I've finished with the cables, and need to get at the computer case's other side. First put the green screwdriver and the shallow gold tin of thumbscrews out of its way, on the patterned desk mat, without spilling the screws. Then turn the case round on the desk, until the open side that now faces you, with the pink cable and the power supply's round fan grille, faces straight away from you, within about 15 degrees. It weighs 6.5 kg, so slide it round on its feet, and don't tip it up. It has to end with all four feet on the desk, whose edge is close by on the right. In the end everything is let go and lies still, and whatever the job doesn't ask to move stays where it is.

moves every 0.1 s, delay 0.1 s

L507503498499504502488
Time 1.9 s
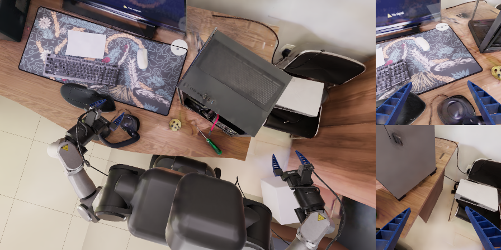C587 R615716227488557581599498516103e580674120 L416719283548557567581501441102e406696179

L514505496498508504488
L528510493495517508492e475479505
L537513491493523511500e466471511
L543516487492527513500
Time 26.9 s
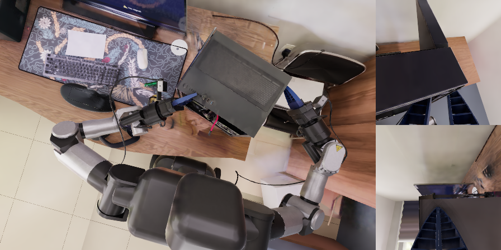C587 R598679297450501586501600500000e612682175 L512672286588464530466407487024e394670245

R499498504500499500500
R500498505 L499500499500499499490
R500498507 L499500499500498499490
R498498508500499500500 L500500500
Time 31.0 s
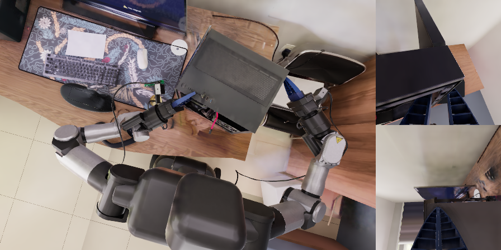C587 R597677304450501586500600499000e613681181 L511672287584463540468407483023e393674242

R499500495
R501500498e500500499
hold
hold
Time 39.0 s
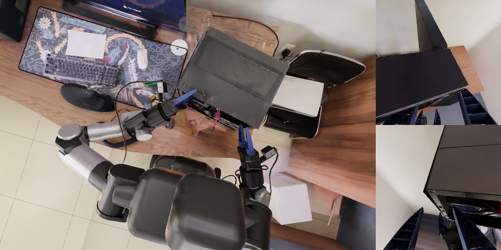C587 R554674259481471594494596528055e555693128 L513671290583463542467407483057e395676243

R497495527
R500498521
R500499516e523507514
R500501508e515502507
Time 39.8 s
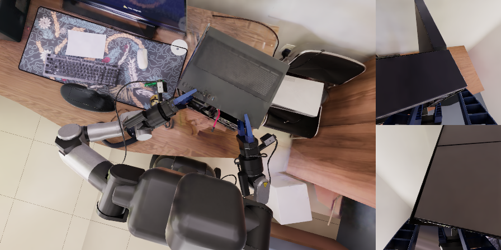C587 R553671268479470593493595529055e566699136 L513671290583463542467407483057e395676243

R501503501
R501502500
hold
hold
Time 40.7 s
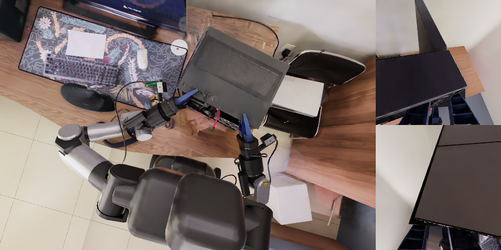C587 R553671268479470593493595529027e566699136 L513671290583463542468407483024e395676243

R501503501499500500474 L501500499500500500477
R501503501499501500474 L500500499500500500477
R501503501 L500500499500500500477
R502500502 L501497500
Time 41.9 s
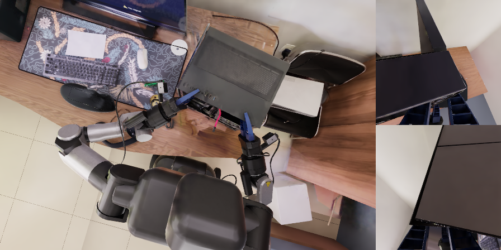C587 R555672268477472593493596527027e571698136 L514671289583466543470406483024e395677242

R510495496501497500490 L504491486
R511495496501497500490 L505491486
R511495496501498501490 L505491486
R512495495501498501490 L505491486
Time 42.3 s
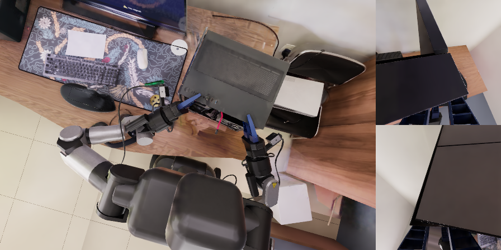C587 R558671266472472592491596527027e574696135 L516671285583465543470406483024e395679241

R512495495501498501490 L505491485
R512495496501498500490 L505491486e503512492
R512495496501497500490 L505491486e503513492
R512495496501497500490 L505491487500499497490
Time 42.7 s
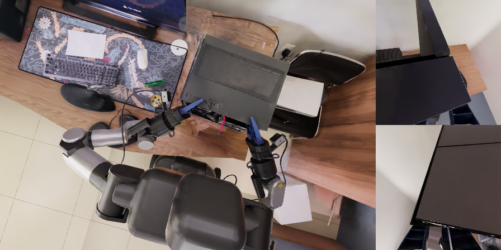C587 R561671264467472590490596526027e576695135 L518671279583465543470406483025e396683238

R512495497501498501490 L505492487
R512495497501498501490 L506492487
R513495497501498501490 L506492487
R513495497501498501490 L506492487
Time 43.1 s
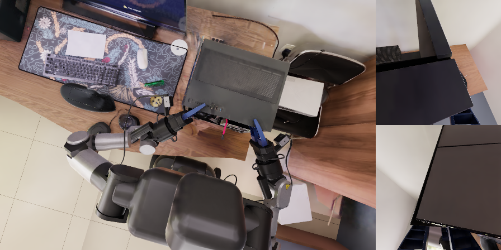C587 R564671262462472588489596526027e578694135 L520671275583465544469406483026e397687236

R513495497501498501490 L506492487
R514495498501498501490 L506492487
R514495498501498501490 L506492487
R514495498501498501490 L507492487
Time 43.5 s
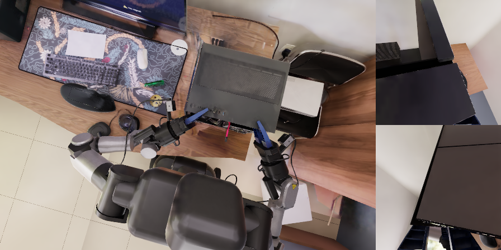C587 R566671260458472586487596525027e581693136 L523671271583465544469406482026e399691234

R515495498500498501490 L507492486
R515495498500498501490 L507492486
R515494499501498501490 L508492485
R515494499501498501490 L508493486
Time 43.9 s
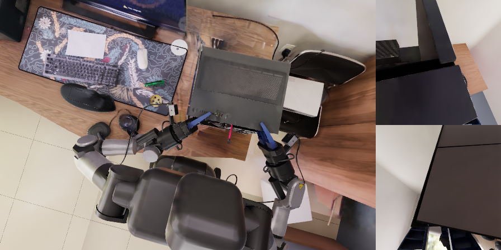C587 R569671259453472584487596524027e585692137 L525671267582465545469406483027e402694231

R515494500 L507492486
R513494501501500502490 L505492488
R512494501 L504492489
R509496501 L503494491
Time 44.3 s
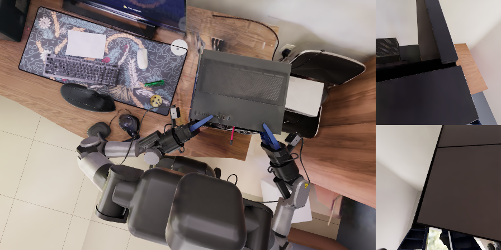C587 R571671258450472582486596524027e587692138 L527671265582465545469406483027e403697230

R507498499 L502495491
R505501499501503502490 L501498492
R502504499500503502490 L499501494
R502503500499503501490 L500501495
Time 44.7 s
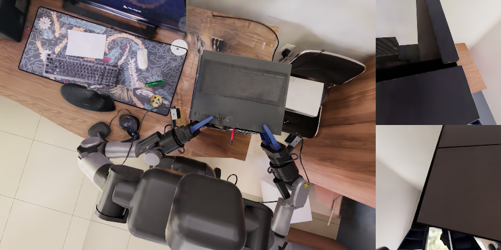C587 R571671257451470582485596526027e586692138 L527671264582463544467407483028e403697230

R503503501 L500500497
R503503501 L500500497
R502503501 L501500497
R502503501 L501500497
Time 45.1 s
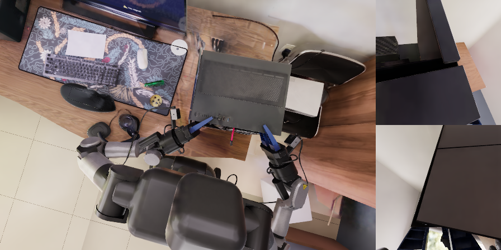C587 R571671257452471583485596525027e585692137 L526671264582463544467407483028e403696230

R502503501 L500500497
R502503501 L500500497
R502503501 L501500497
R502503501 L501500497
R502503501 L500500497
R502503501 L500500497
R502503501 L501500497
R502503501 L501500497
R502503501500501500529 L500500497501500501531
R502503501500501500529 L500500497501500501531
R501502501500500500524 L500500498500500500525
R499500500500500500506 L500502501500500500506
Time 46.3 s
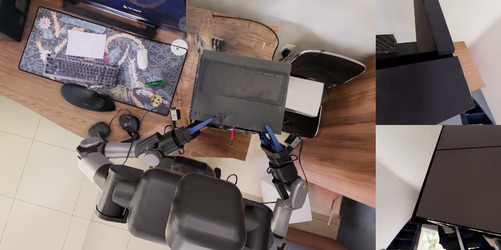C587 R572672257453471583485596525054e585692137 L527671263582463543467407482057e403696230

L500502502
hold
hold
L494501496500501500500
L488503491500503500500
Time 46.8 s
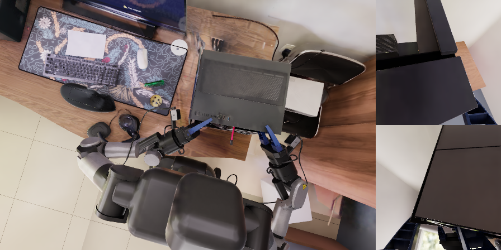C587 R572672257453471583485596525055e584692137 L526671263582463543467407482057e400693230

L475506485499507502500
L465509481499509504500
L457512491497509510500
L453514501495509514500
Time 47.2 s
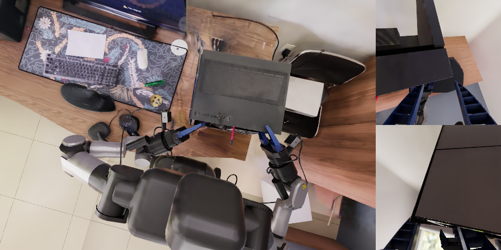C587 R572672257453471583485596525055e584692137 L512675258589469535471405490057e390674233

L457516522496509516500
L464520539497510516500
L478520555500508515500
L490519562501507513500
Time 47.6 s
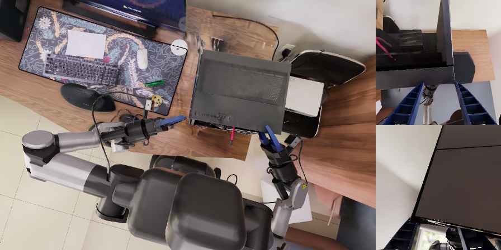C587 R572672257453471583485596525055e584692137 L498683271597492523491400500057e386648238

L502517566500505510500
L509516569501503509500
L513514568501503508500e521530531
L513515569501503508500e529527536
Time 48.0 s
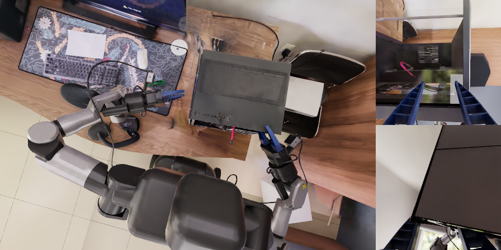C587 R572672257453471583485596525055e584692137 L500691298598506516506400502057e392652248

L513514570501503508500
L514515569500503508500
L518514562500503508500
L522513556500503507500
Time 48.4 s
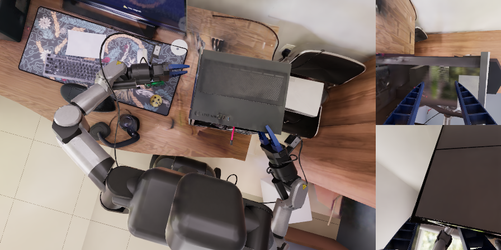C587 R572672257453471583485596525055e584692137 L505698325598517512517401502057e409660263

L531507536500502504500
L537503520
L538501507
L535501504
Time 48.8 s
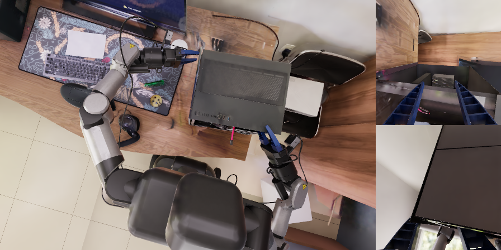C587 R572672257453471583485596525055e584692137 L519700335597520511520402502057e426664271

L526501501
L518501500e510506501
L508501501e504505500
L503499501
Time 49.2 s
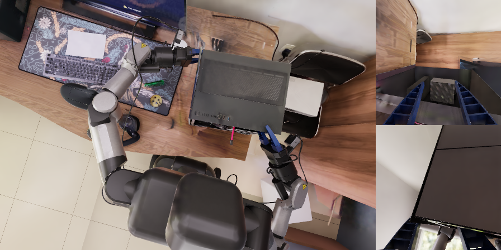C587 R572672257453471583485596525055e584692137 L527700335597520510520402501057e432665273

hold
hold
hold
hold
hold
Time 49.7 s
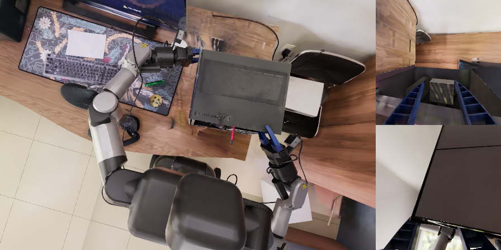C587 R572672257453471583485596525055e584692137 L527700336597520511520402502057e432665273

hold
L502500498500500501460
L503500495500500501460
L500500493500500500460
L496500494500500500476
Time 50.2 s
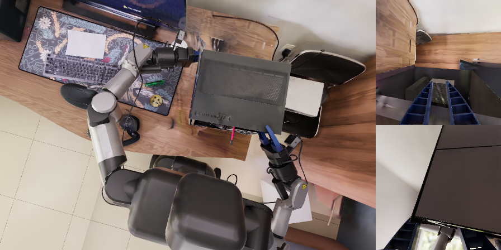C587 R572672257453471583485596525055e584692137 L528700334597521511521402502010e430665272

L494499495500500500490
L495496494
R498500499499499500500 L493496491
R496500499 L493495488
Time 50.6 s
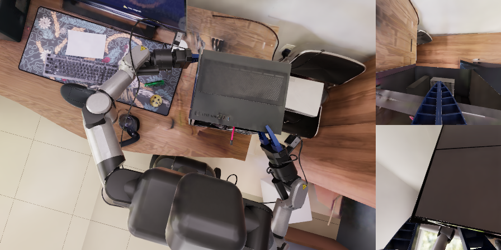C587 R571672257453471583485596525055e585692137 L524700333597522512521402502000e425664271

R495501498498498499500 L492495484
R495501498498498498500 L491495480
R494501498498498498500 L492497477500503499500
R494500498497499498500 L493499475500504499500
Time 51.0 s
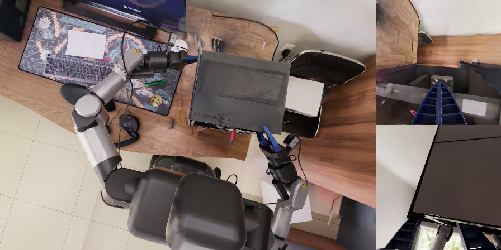C587 R569672256450474582486596522055e586690136 L518698331596522515522402502000e417661268

R494500497497499498500 L494499474499504499500
R494500496498498498500 L495499473499504499500
R495501497498498498500 L496498473499504499500
R495501497498498498500 L496498472499504499500
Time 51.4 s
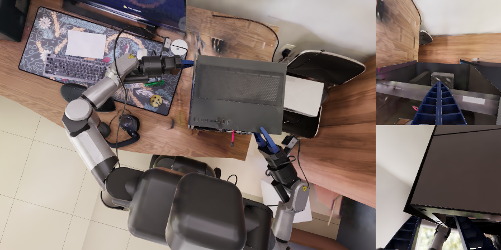C587 R566673255447478582488597518055e587688134 L513698325596522515522402502000e410660265

R495501496498499498500 L496498472500504499500
R495501496498499498500 L496498471499505499500
R495500496497498499500 L497498471499505499500
R495500496497498499500 L497498471499504498500e486501488
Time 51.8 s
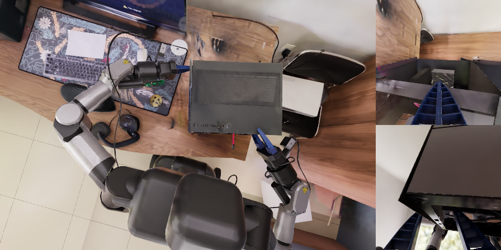C587 R564673253445481581489598515055e588686133 L508698320596523515523403502000e404658260

R495500496498499498500 L498498470499504498500e486502488
R495501496498499498500 L497498470499504499500
R496501495498498498500 L498498470500505499500
R496501495498498498500 L498498471499505499500
